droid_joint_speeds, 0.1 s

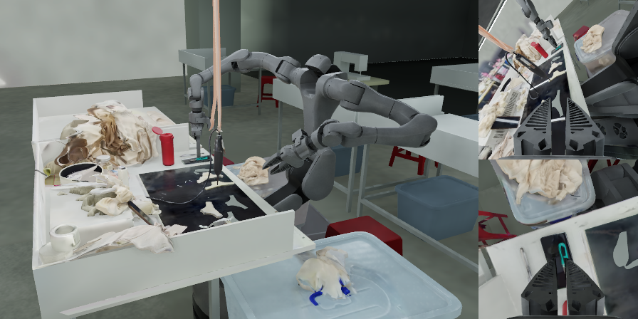R joints 38 -69 -151 -75 -50 63 18, 418 -516 32, 0 0 -100, 23 97 0, 22. L joints 153 44 -51 -152 -6 -4 -53, 288 145 169, 42 -67 -61, -82 0 -57, 37. Camera 958 1626 803, -32 -88 -34, -94 34 0

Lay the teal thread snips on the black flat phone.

[0.24, 0.09, -0.32, -0.16, -0.08, -0.13, -0.13, 0.69, 0.00, 0.00, 0.00, 0.00, 0.00, 0.00, 0.00, 0.67]
